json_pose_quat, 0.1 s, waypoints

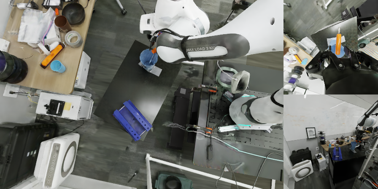R 512 -186 172, 5 6 -100, -80 60 -1, 53. Camera 513 133 906, 3 -12 -99, -98 -21 0
{"arm": {"position": [0.512, -0.186, 0.172], "rotation": [0.036, -0.445, 0.895, 0.014], "gripper": 0.053}}

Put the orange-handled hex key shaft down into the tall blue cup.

{"arm": {"position": [0.510, -0.187, 0.241], "rotation": [0.033, -0.446, 0.894, 0.008], "gripper": 0.088}}
